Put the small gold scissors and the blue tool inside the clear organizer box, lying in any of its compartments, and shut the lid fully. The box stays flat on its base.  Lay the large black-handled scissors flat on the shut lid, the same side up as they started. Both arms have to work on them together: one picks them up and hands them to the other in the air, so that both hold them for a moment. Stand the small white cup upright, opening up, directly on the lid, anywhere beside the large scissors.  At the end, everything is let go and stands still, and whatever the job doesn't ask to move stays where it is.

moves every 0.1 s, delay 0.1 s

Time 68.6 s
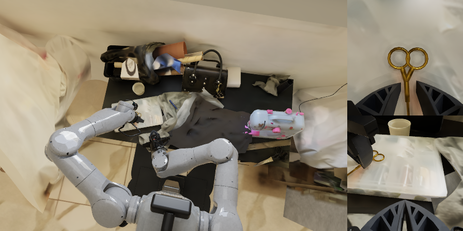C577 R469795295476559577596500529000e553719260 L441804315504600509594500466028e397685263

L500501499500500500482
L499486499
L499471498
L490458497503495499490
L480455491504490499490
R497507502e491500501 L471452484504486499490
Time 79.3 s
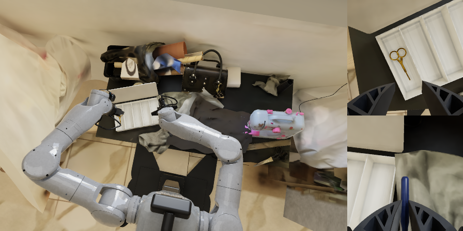C577 R478794329490586550598499521008e552712261 L418773319501600508594502467044e388675248

R470534489500504501493 L499464513500536505500e525465504
R490535497 L499463517500539505500e528469507
R495532497 L500462521499540505500e535469510
R500525499 L498462528498540506500e539475517
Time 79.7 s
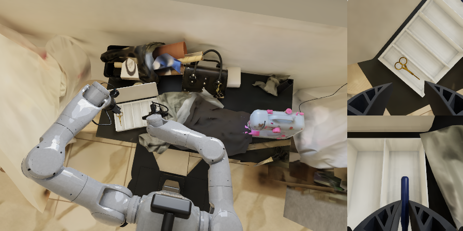C577 R471806326491586550598500517008e541720260 L420761325502600509569505428048e399663252

R500520499 L496464534499538507500e537486521
R499511499500500500514 L493480541500530506500
R499506499500500500512 L494493544499525504500
R499502499500500500508 L494503534499516503500
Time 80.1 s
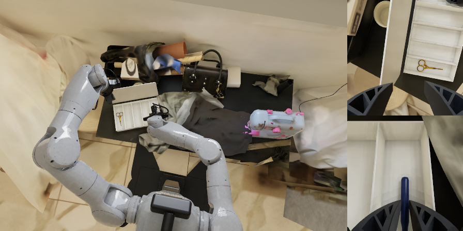C577 R471811326491586550599500517018e540723260 L418750342500600508525508404048e410660260

R499502499e501507498 L495507523499508502500
R499489499e505501500 L497506510499504501500
R499477499 L500503503
R499468500
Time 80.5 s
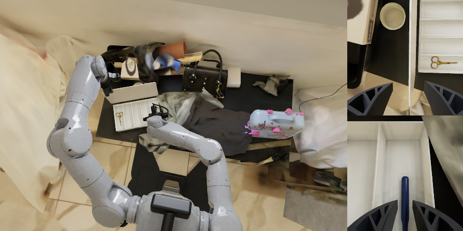C577 R471807326492587549599500517018e541722260 L417752347499600507518507402048e415665266

R500469498
R500463493
R501456489
R500464491
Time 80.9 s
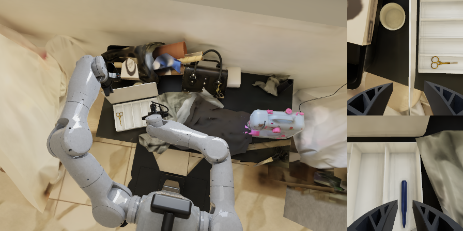C577 R472793322492587549599500517018e546716261 L417752347499600507518507402048e415665266

R500476494
R500489497
R499495500
hold
